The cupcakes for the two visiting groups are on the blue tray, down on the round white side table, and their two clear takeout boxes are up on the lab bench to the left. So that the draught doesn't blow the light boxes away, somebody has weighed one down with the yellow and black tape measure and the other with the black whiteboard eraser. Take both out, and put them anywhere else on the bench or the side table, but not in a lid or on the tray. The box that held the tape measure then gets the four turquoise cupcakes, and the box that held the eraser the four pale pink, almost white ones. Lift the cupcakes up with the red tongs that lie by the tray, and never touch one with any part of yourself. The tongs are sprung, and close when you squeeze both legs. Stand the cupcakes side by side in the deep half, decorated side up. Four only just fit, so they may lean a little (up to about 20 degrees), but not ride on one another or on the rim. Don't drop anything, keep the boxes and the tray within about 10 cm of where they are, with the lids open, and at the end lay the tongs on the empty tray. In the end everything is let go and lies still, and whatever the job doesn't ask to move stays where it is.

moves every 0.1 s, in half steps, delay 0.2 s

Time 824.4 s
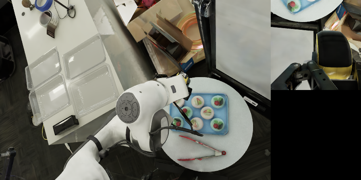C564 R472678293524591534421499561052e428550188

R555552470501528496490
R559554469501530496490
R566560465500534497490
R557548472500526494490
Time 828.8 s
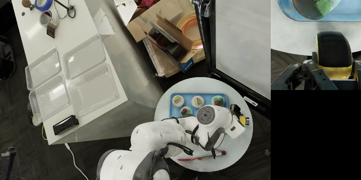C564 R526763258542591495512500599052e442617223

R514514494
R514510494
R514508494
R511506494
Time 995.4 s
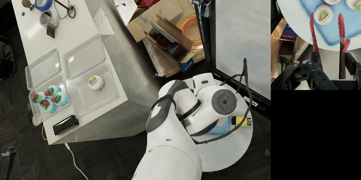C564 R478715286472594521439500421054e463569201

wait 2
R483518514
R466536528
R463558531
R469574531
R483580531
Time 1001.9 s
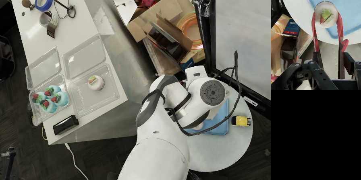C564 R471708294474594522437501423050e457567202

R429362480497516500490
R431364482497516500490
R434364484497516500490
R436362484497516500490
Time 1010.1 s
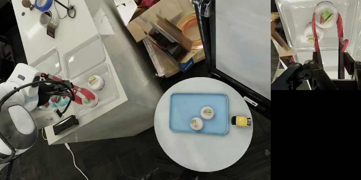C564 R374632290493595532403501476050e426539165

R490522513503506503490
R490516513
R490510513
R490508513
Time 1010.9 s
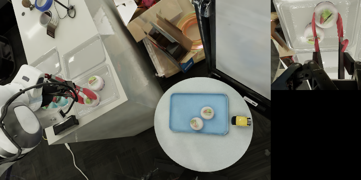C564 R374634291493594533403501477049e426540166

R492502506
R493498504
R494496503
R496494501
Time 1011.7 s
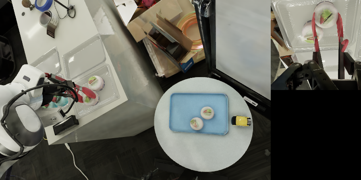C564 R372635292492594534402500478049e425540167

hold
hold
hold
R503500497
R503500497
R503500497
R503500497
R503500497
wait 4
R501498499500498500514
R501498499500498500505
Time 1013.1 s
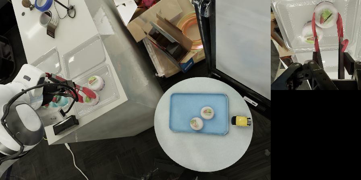C564 R372635292492594533402500478049e425540168

R501498499500498500505
hold
hold
hold
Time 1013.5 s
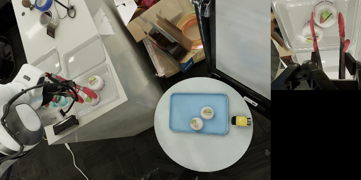C564 R373635292492594533402500478054e425540168

hold
hold
hold
hold
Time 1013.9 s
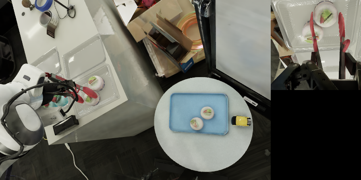C564 R373635292492594533403500478054e425540168

hold
hold
hold
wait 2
R501456499
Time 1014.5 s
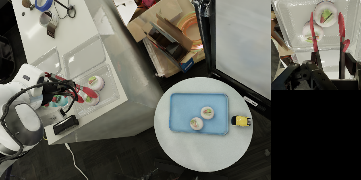C564 R373635292492594533403500477054e425540167

R501410499
R528382503500496500500
R557372506500490500500
R583406507500486500500
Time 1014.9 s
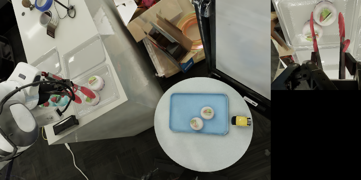C564 R373627292492594532403499477054e426539164

R598444510500484500500
R600476513501484499500
R569496510500488500500
R568506506499488499500
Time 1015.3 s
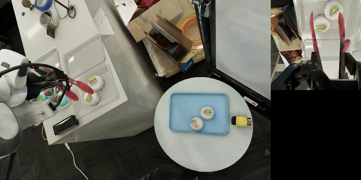C564 R386613293489594532405499469054e428537158

R574508500499486499500
R588506497501484499500
R571504497501488499500
R575512493501488499500
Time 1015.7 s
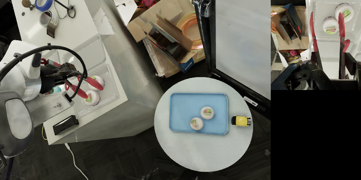C564 R396613294486594531407499462054e429537157

R578518490501486499500
R588526489501482499500
R571522492501488499500
R571530489501486499500
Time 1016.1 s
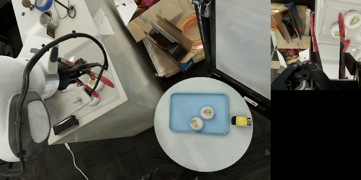C564 R407614293484594530411499455054e431537156

R569540484501484499500
R578548482501482499500
R562540486501488499500
R561546484501488499500
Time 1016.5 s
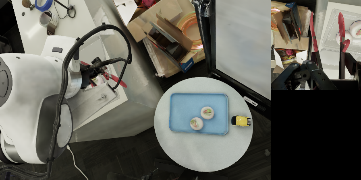C564 R417618291481594528415499447054e432537155

R558554482503486497500
R564566479503484497500
R552554487503490497500
R551560489506490497500
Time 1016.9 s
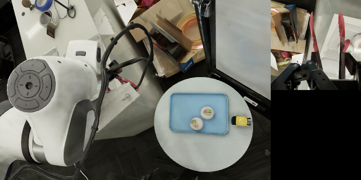C564 R425625288479594525420498440054e433537155

R548568489506490497500
R551582486506488497500
R544566493506492497500
R545572492506492497500
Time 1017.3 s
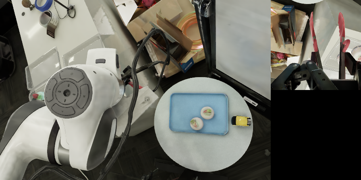C564 R431633284476594523425497434054e434537155

R545576492506490497500
R550588487504488496500
R542570494504492496500
R544574493504492496500
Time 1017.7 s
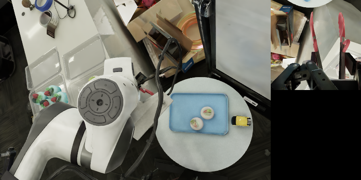C564 R436642281474594522429497429054e435537157

R545578492504490496500
R551588486504488496500
R545572492504492496500
R547574490504492496500
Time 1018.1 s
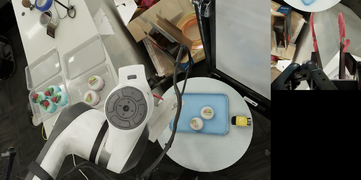C564 R441652278473594521435498424054e437538160

R548578489504490496500
R554588483503488494500
R545572489503494494500
R548576489503492494500
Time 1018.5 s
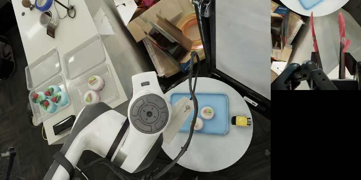C564 R446661274471594519440498420054e438539164

R548580486503490494500
R552590482503488494500
R547574487501492496500
R548578486501492496500
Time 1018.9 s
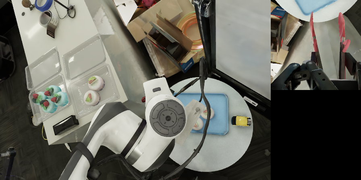C564 R450670271470594518445498416054e440540169

R551580486503490494500
R555590482503488494500
R547574487503492494500
R547578484500492494500
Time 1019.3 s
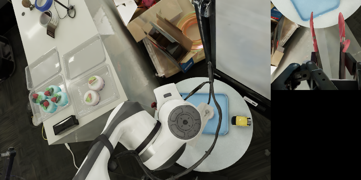C564 R455680268468593516451498413054e443543174

R550582484500490494500
R554590483503488494500
R547572490503492494500
R548578492501492496500
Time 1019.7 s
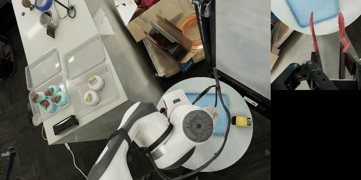C564 R460690264467594514457498410054e446546180

R549582493501490496500
R551586492501488496500
R545576494501492496500
R541572496501494496500
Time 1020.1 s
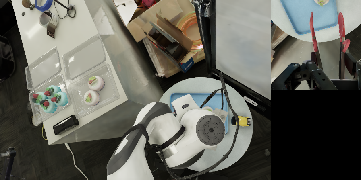C564 R465699260467594512463498407054e450550185

R535564499501494496500e525538542
R530558501501494496500e523536537
R530552501501496496500
R530546501503496494500
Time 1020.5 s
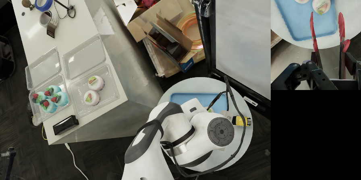C564 R469706258466593510467498406054e453554190

R530542499
R528538500
R527536499501500496500
R525536500
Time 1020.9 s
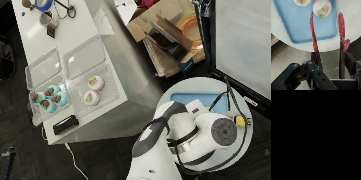C564 R471710257466593510470499405054e455556192

R524536501500498494500
R521532501
R517526503
R517522503
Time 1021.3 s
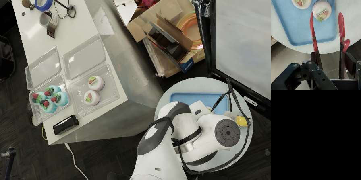C564 R472713256466593509471499404054e456557193

R516520504
R516518504
R517520503
R513518501
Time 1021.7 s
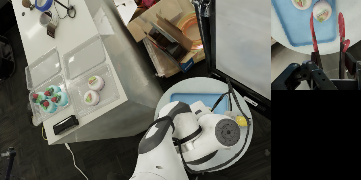C564 R473713257466594510471499404054e456558194

R507514501
R503508500
hold
hold
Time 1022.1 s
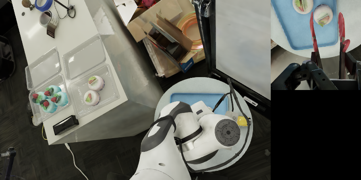C564 R474716257468594510470500405054e457559195

R500496500
R500496500
R499496499
R499496499
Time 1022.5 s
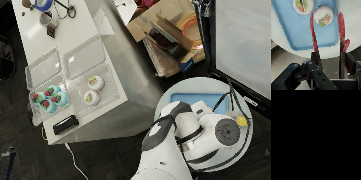C564 R475716257468594510471500404054e458560195

R499496499
R499496499
R499496499
R499496499
R499496499
R499496499
R499496499
R499496499
R499496499
R497498497
R497498497
R496500496
R496500496
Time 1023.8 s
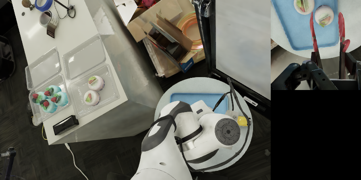C564 R475716257468594510471500404054e457560195

R475516503
R452532511
R453554513
R466570514
R483578511
R497566511
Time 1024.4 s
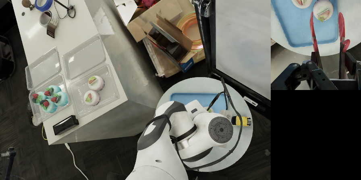C564 R468718258467594509472499404054e457561197

R504560516
R508552520
R508548520
R510546518
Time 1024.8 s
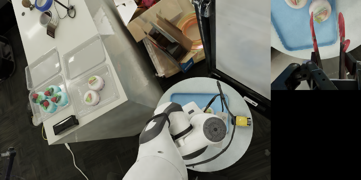C564 R467725257467594507470497405054e458565200

R508546517
R508544517
R508544517
R510542516
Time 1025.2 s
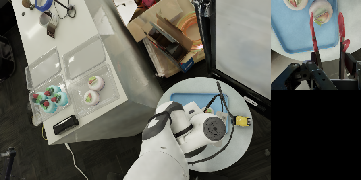C564 R467729257468594507470497405054e459568202

R510536516
R508530514
R508526514
R508524514
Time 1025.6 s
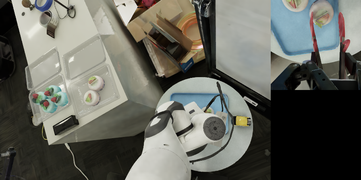C564 R467731257467594507470497405054e460570203

R508522514
R508522514
R506520511
R504516507
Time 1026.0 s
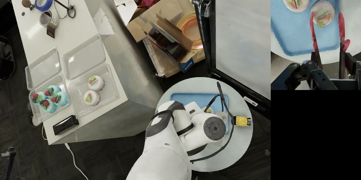C564 R467732258468594509470499405054e461571204

R501510504
hold
hold
R500494500
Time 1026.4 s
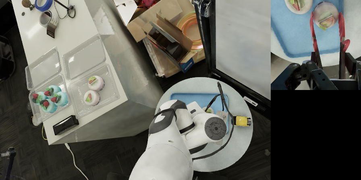C564 R468735259468594509471500404054e461573205

R499494499
R500494497
R500494497
R500494497
R500494497
R500494497
R500494497
R500494497
R499496496
R499498496
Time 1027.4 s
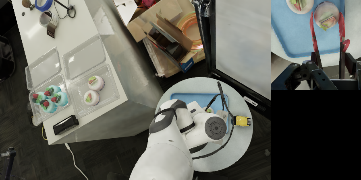C564 R468734259468594510471500404054e461573205

R497498494
R497498494
R499498496
R497500497
hold
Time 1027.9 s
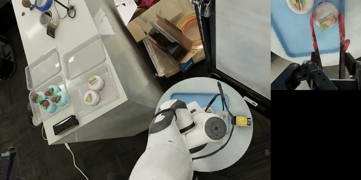C564 R468734259468594510471500404054e461573205

hold
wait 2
R499500501500502503481
R499500501500502503481
R499500501500500503484
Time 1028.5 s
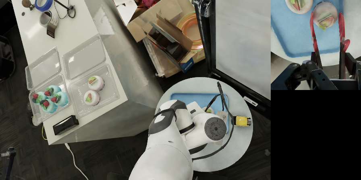C564 R468734259468594510471500404052e461573205

R499500501500500503486
R499500501500500503486
R499500501500500503486
hold
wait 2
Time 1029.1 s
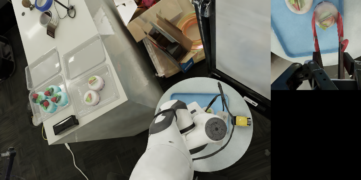C564 R468734259467594510470500405049e461573205

hold
hold
R501500504
hold
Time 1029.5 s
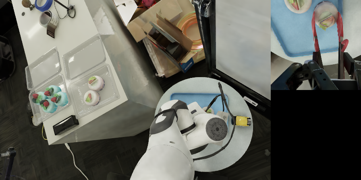C564 R467734258467594510470499405049e462573205

hold
hold
hold
hold
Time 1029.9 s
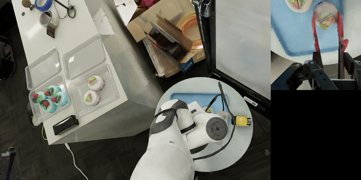C564 R468734259467594510470499404049e462572204

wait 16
R501458499
R501414499
R496370504
R486338503
R465326510499506499490
R448330516497508497490
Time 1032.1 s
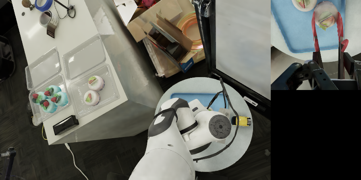C564 R470723262466594510472501404049e459566200

R432342523496508499490
R426354528496508499490
R428362533496508499490
R431366535496510499490
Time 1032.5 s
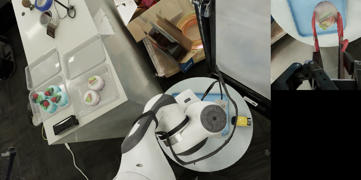C564 R463701269467594511471501404049e451554190

R434366538496510499490
R436366544497510500490
R436366549497510500490
R436366552497510500490
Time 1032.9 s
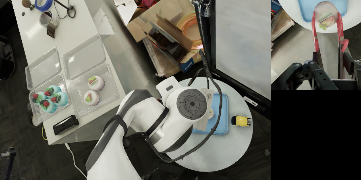C564 R454682276467594511470501405049e445547182

R438368554497510500490
R436368555497510500490
R435370557499510501490
R435370557499510501490
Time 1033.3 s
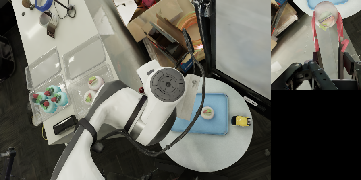C564 R446664285468594512467501406049e441544177

R434372558497510500490
R432372559497508500490
R428374561497508500490
R424374562499508501490
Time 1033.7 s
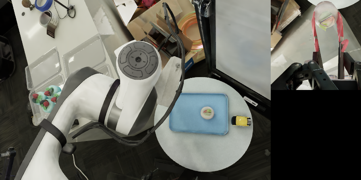C564 R438645293468594513465501406049e439542174

R414380558499510501490
R405384555497510500490
R390398548497510500490
R377408544497508500490
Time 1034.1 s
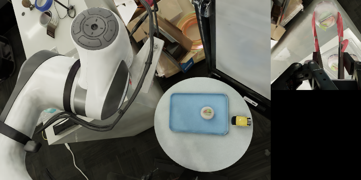C564 R428627301468594514463501407049e437542174

R377432532497508500490
R383450524496508501490
R391464516496508501490
R394476510497508500490
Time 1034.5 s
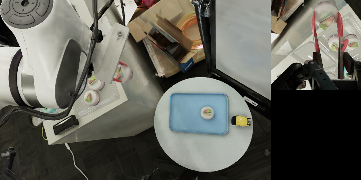C564 R412615305469594514461501408049e434543175

R393482503499508501490
R390484497499508501490
R390488494500508500490
R388492493501508501490
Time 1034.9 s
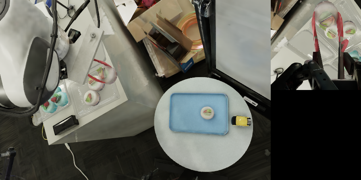C564 R398612304468594513459499409049e431543176

R388496493503508500490
R390498491504508501490
R390502489504508501490
R395504489504508501490
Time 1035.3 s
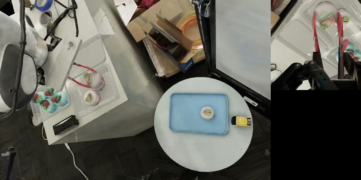C564 R383612302469594513458498409049e428543176

R418506491503508500490
R431506493503508500490
R438504494504508501490
R441502497504508501490
